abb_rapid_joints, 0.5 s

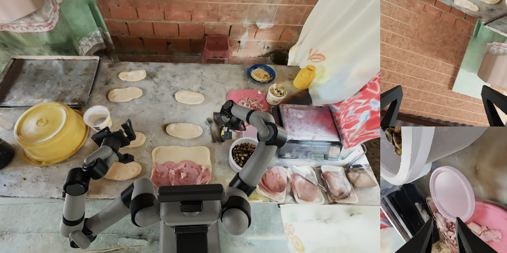R joints 43 163 55 -104 13 -22 -90, 440 -319 89, -18 -70 -69, 44 57 -70, 25. L joints 34 67 127 -140 19 -48 -78, 275 255 445, 94 -1 -34, -11 94 -33, 89. Camera -133 16 1102, 51 -3 -86, -5 -100 1
T_ROB_R: MoveAbsJ [43.3,162.6,55.1,-103.6,13.1,-21.7,-89.7], vmax, fine, tool0;
T_ROB_R: g_MoveTo 24.6;
T_ROB_L: MoveAbsJ [33.9,66.9,126.9,-140.1,18.7,-48.5,-78.1], vmax, fine, tool0;
T_ROB_L: g_MoveTo 88.7;

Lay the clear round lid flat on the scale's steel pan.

T_ROB_R: MoveAbsJ [46.4,165.8,54.5,-99.4,14.4,-22.2,-90.7], vmax, fine, tool0;
T_ROB_R: g_MoveTo 28.0;
